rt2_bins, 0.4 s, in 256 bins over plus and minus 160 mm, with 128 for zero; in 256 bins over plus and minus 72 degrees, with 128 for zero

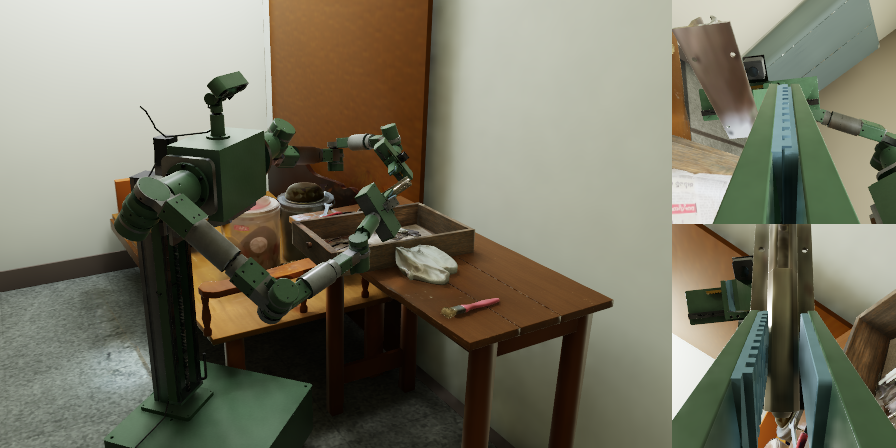R 451 215 207, 3 99 15, 52 11 -84, 14. L 430 308 256, 23 -97 -1, -61 -15 78, 0. Camera 944 -1614 804, -32 88 -34, 94 34 0

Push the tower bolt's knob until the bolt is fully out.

0 128 128 128 128 128 128 255 112 110 67 178 103 89 255
